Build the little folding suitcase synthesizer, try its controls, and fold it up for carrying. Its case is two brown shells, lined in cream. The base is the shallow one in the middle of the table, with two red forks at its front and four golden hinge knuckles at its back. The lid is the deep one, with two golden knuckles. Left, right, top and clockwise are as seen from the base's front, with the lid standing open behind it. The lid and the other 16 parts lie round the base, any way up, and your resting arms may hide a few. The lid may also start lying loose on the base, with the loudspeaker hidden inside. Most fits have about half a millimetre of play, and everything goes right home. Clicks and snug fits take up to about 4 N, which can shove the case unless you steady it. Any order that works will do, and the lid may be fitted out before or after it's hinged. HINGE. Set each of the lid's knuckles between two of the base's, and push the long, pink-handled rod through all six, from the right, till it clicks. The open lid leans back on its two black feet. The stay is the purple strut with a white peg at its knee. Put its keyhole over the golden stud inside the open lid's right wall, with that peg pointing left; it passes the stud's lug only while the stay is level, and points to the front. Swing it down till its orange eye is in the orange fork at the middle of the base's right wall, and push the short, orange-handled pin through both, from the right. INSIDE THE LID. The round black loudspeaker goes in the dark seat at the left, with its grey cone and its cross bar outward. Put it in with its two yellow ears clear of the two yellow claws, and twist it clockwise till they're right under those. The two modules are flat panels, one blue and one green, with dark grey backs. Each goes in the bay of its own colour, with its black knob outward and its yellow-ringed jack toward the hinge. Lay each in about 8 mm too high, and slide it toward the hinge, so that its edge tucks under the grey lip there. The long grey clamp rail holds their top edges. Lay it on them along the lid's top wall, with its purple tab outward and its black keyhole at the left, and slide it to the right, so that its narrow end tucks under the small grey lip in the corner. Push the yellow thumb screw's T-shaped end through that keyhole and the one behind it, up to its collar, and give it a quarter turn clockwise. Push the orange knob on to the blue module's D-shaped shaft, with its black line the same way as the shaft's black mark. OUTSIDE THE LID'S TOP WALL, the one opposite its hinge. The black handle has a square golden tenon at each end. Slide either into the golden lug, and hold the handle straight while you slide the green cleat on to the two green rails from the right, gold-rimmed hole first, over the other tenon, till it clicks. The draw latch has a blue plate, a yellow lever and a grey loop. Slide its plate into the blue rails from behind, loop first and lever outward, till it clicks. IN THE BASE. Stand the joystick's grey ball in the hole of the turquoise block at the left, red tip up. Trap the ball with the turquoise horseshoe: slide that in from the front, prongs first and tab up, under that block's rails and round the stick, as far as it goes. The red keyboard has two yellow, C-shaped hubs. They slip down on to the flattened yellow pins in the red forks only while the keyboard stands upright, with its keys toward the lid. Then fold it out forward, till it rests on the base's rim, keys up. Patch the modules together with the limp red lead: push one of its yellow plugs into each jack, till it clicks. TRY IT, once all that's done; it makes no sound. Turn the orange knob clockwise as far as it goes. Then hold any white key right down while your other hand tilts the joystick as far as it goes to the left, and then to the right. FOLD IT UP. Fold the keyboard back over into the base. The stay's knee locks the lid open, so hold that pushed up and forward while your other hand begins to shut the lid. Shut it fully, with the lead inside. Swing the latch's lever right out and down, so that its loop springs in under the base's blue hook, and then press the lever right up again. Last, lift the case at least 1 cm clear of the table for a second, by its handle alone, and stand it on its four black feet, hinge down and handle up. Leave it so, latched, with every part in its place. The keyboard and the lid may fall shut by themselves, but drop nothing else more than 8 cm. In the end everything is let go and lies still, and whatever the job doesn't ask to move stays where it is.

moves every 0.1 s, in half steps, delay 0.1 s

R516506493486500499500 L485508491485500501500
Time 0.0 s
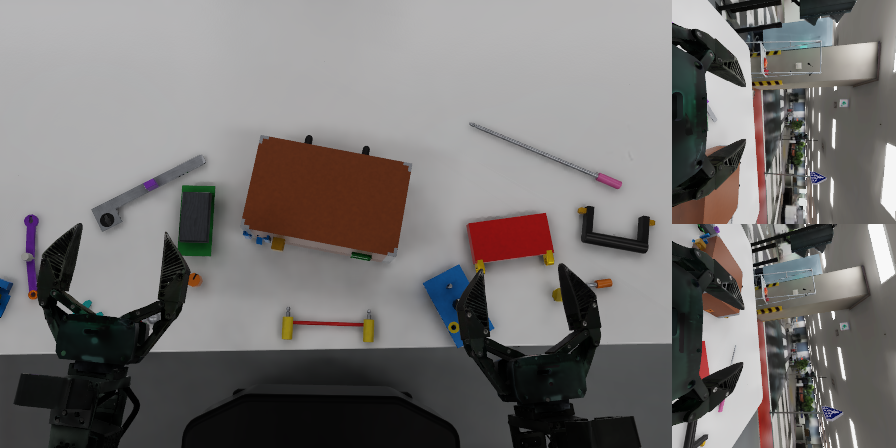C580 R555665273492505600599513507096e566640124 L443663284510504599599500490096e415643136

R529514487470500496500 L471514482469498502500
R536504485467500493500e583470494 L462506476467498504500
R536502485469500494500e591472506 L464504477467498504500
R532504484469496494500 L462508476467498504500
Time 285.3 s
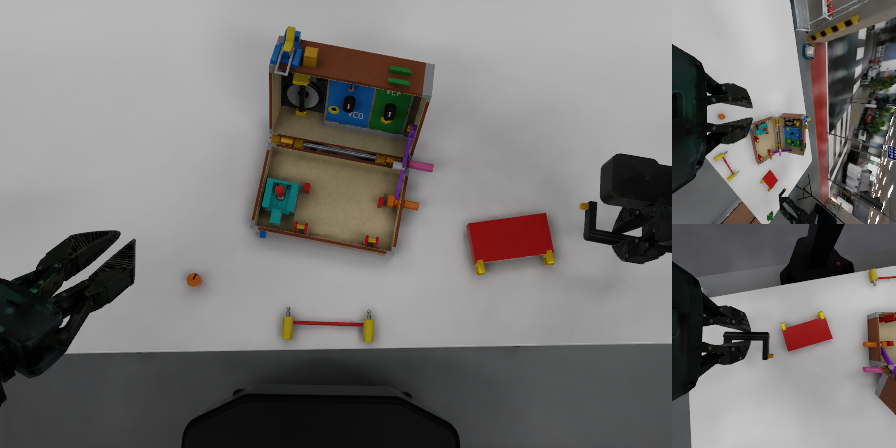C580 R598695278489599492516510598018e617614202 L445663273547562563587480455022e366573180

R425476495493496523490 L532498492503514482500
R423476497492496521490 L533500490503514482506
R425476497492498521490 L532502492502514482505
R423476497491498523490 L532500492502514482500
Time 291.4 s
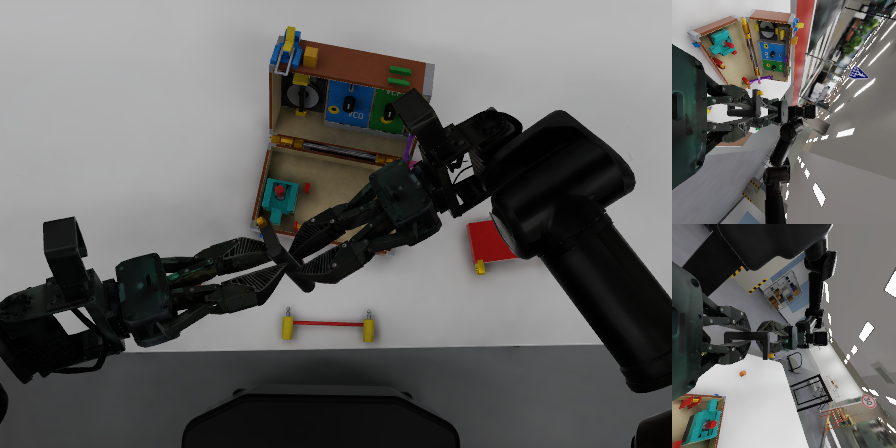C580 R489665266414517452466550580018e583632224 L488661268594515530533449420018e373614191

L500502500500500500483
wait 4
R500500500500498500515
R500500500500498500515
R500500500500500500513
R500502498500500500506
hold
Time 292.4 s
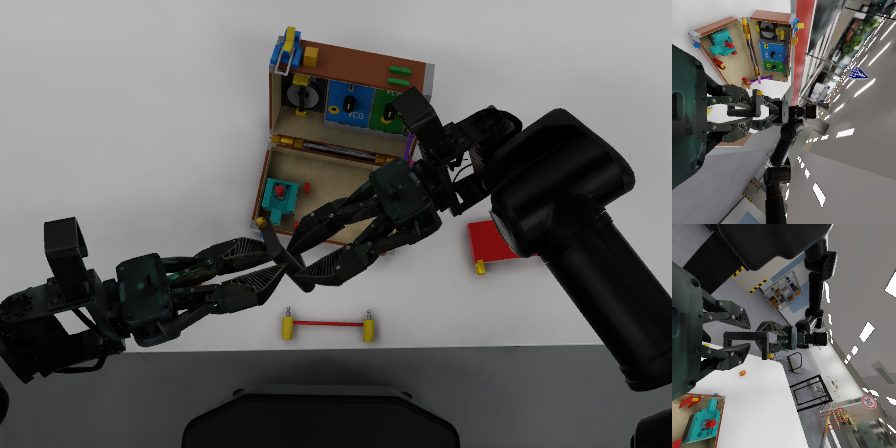C580 R489665266414517452465549580031e583631224 L488661268594515530533449420018e373614191

hold
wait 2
R526496515
R551490530
R543492531
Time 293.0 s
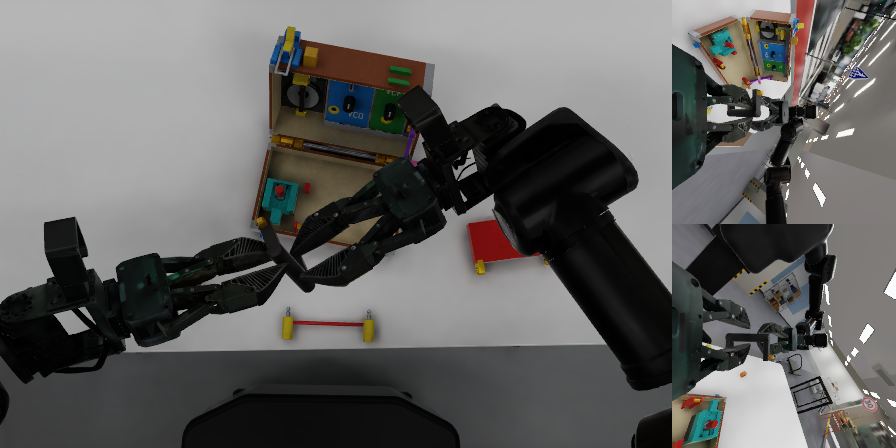C580 R492664267414516451464550579031e583631224 L488661268594515530533449420018e373614191

R540494536505508497500
R547496542509512498500
R555494550511516498500
R546498548511518496500 L504490529499492496490
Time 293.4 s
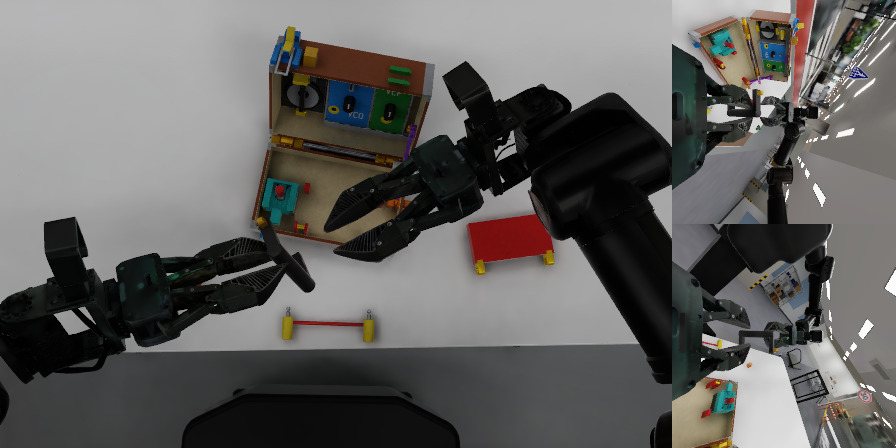C580 R502663274412519457469547583031e586628225 L488661268594515530533449420018e374615191

R542500547513520496500e532482492 L507480558498482491490
R540500545515518497500e533484490 L510474571498478489490
R528502526509510496500 L507482546499488494490
R525498527509512498500 L505482548499488494490
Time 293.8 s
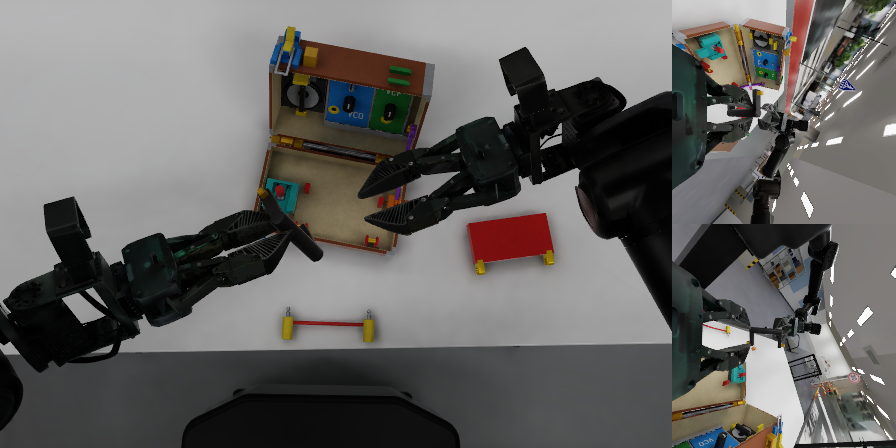C580 R511664284408525471482540590031e593625222 L490658278591511540539446426018e376619193

R533498539513516496500 L503478566498480491490
R542500547515520497500 L506472573496478489490
R523500527509512498500 L503482545498488491490
R525500527509512498500 L501482547498488491490
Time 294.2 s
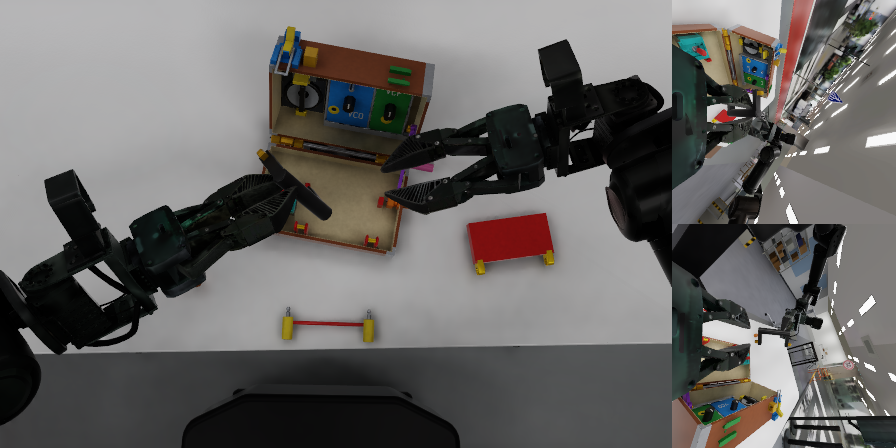C580 R517664291406529483493532594031e596624220 L491655289586507550544441432018e380623196

R535500541513518496500 L502480564494480489490
R544500545515520497500 L503474570494478489490
R544500547515520497500 L501476569492480488490
R547502552517522495500 L497476575491478486490e536538515
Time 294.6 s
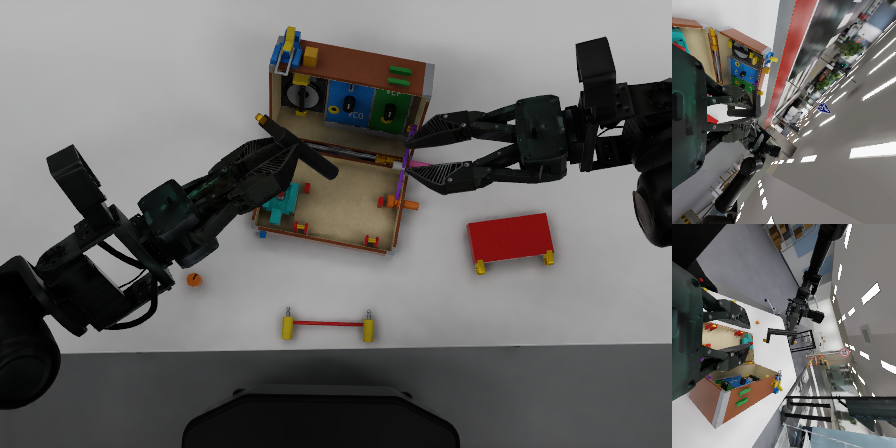C580 R523664299405532497505524597031e599624218 L491652300580504560548435441018e383628198

R542502543513518496500 L498478561492480488490e533534511
R542502543513518496500 L499486555489482486490
R547502552515522495500 L498490561485480485490
R542500545513520496500 L500488553488484487490
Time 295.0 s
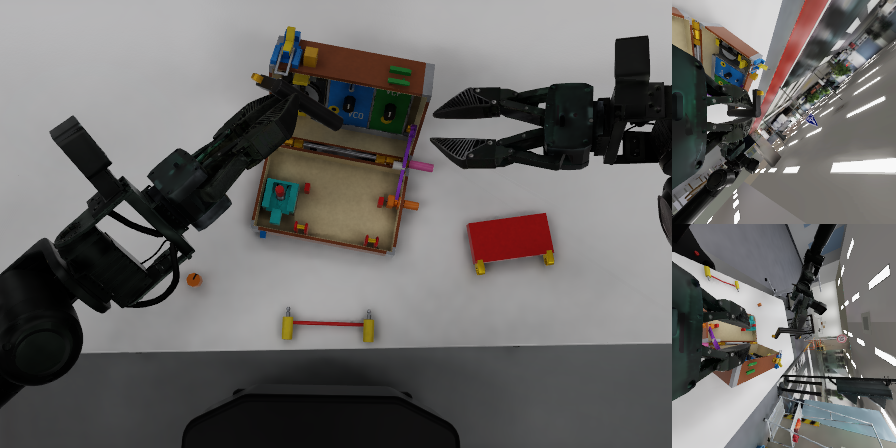C580 R533664310408534516521511597031e601624215 L491650314569503572548424457018e391634202

R542500545513520496500 L498486551488484487490
R547502550515522497500 L497492556484482487490
R544502543513520496500 L501490545488486487490
R522504521506510499500 L503492547485484485490
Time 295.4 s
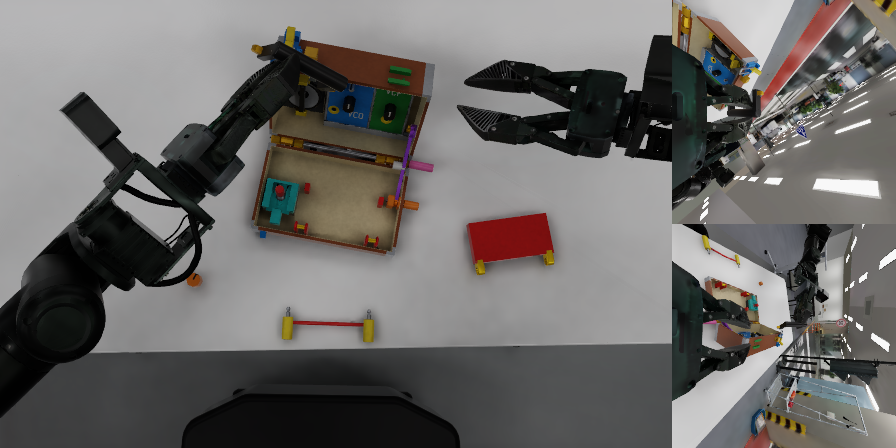C580 R541664319411534531534502594031e603624214 L491649323563505578546417468018e396638205

R505502503 L504500554477482481490
L512500551475482481490
L511502549473484480490
L520504541471486480490
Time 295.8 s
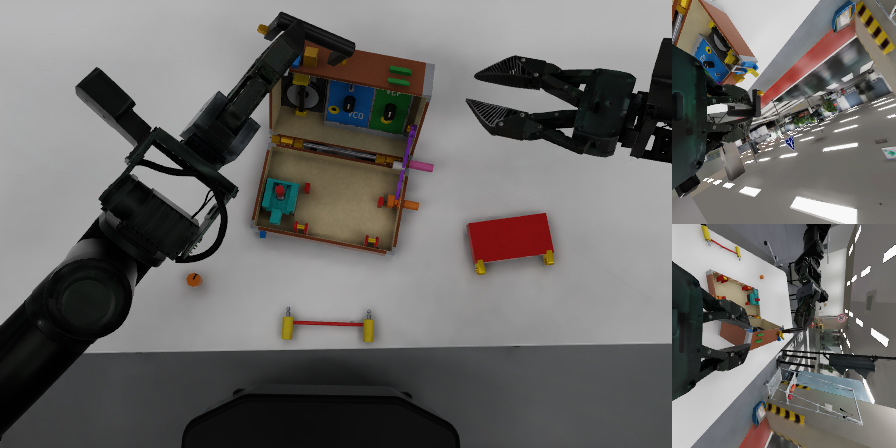C580 R543664320412534534536500593031e603624213 L493650333553513584536407492018e406642210

L521506537473488480490e557518519
L531508527471492480490e558518518
L533514521469492480490
L540512514469494480490
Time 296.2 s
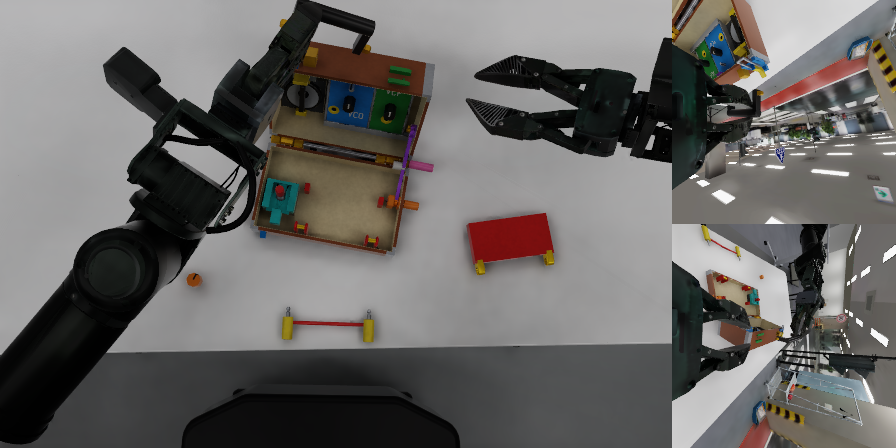C580 R543664320412534534536500593031e603624213 L498653338550523584524404512018e416645213

L545512511469496480490
L544514505473498482490
L537516499478500486490
L527516497482500488490
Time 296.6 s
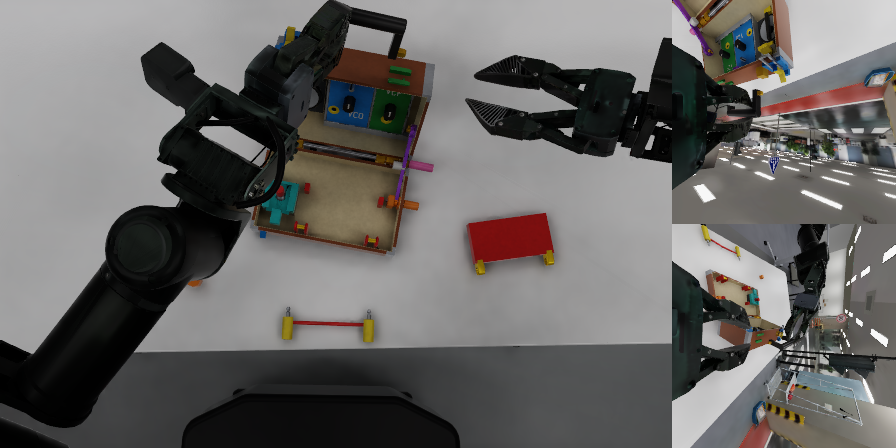C580 R543664320412534534536500593031e603624213 L508658338553534578510407535018e425646217

L515508499489500494490
L502508498e491494506
L496512497e483494503
L495518495
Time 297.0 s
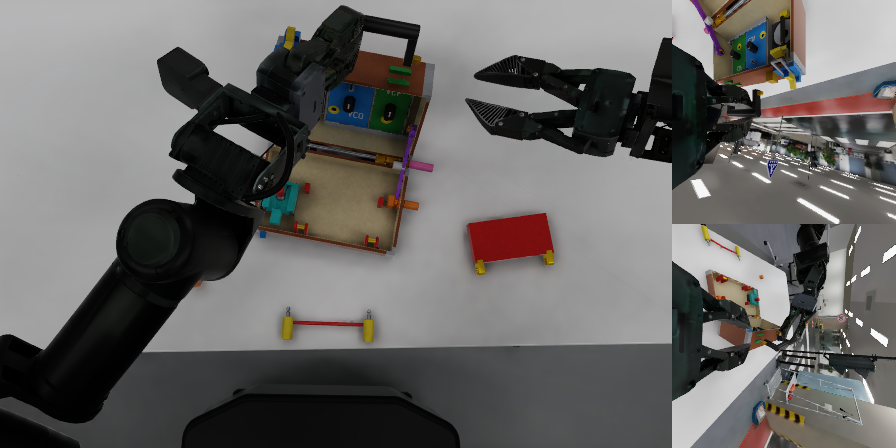C580 R543664320412534534536500593031e603624213 L510660338554537576507408539018e427646217

L499512494
L495514495
L495516493
L497516493
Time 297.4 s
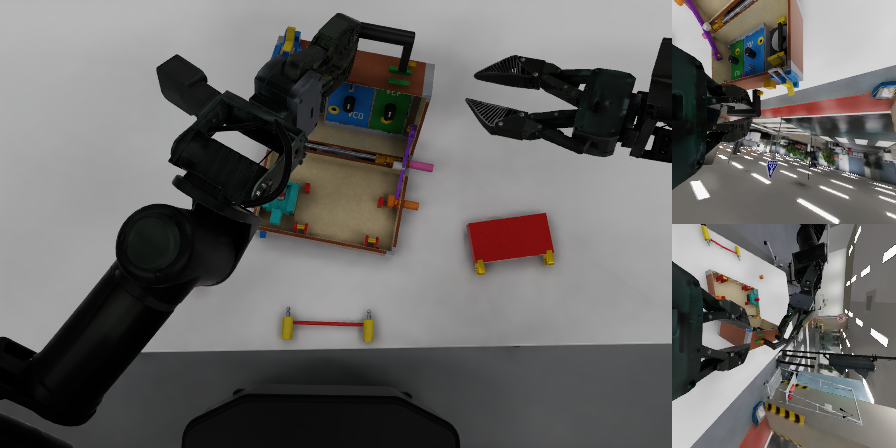C580 R543664320412534534536500593031e603624213 L509663337554536576507408539018e425646217

L499512496
L500506498e489494506
Le491494506
hold
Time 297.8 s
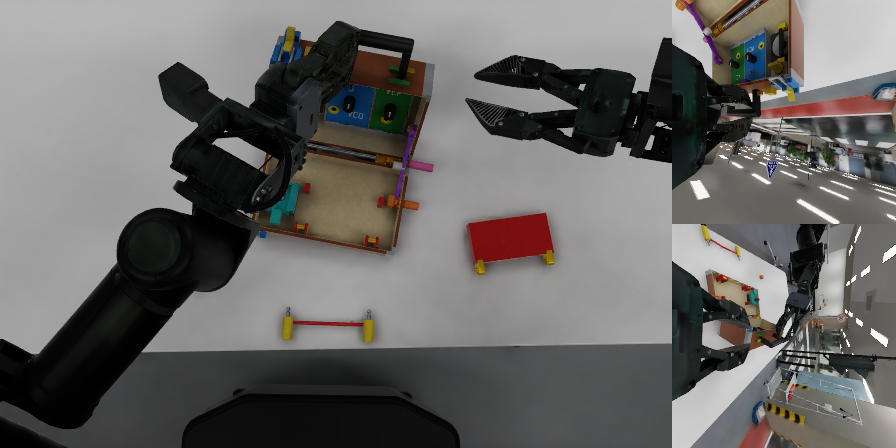C580 R543664320412534534536500593031e603624213 L509664336554537576507408540018e424646216

L500496502
L500496500
hold
hold
